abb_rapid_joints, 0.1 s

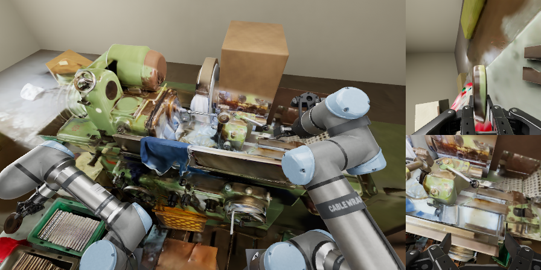R joints -72 -54 -112 -78 82 15, 375 -361 579, 46 1 -89, 2 -100 0, 88. L joints -30 -156 -67 -190 -152 -140, 242 937 77, -63 68 -38, 25 -28 -93, 23. Camera -111 -34 1114, 68 0 -74, 1 -100 1
T_ROB_R: MoveAbsJ [-71.5,-54.0,-111.7,-77.9,82.0,15.2], vmax, fine, tool0;
T_ROB_R: g_MoveTo 87.5;
T_ROB_L: MoveAbsJ [-29.8,-155.8,-67.3,-190.4,-152.2,-140.3], vmax, fine, tool0;
T_ROB_L: g_MoveTo 22.6;

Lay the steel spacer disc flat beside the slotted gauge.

T_ROB_R: g_MoveTo 87.6;
T_ROB_L: MoveAbsJ [-29.9,-157.9,-66.5,-189.1,-152.1,-140.4], vmax, fine, tool0;
T_ROB_L: g_MoveTo 0.2;
